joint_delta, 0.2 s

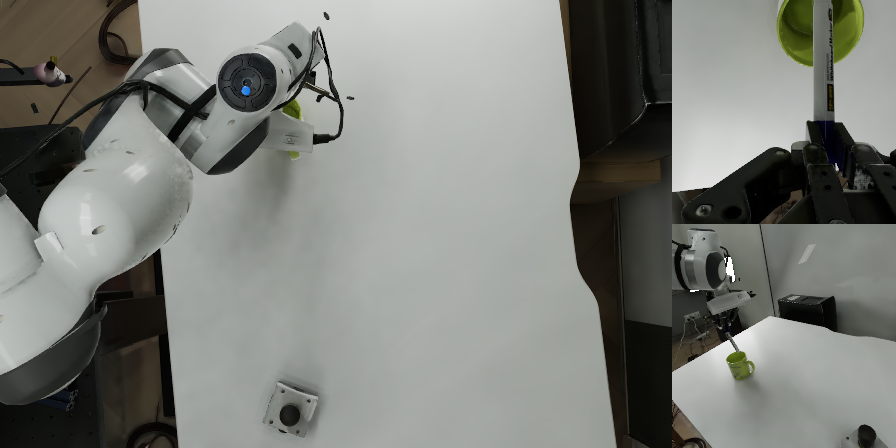R joints 1 42 29 -121 -22 168 -36, 495 353 213, 5 28 -96, -98 19 1, 15. Camera 572 21 1421, -1 7 -100, 100 -10 -1

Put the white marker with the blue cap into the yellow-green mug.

R502497508491500517502486
